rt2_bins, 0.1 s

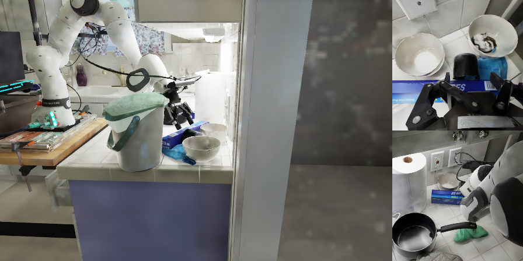R 674 -220 85, 49 -31 -81, -50 -86 2, 84. Camera 754 -1189 396, -4 95 -32, 100 4 0

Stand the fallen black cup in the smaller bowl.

0 130 127 123 128 128 128 0
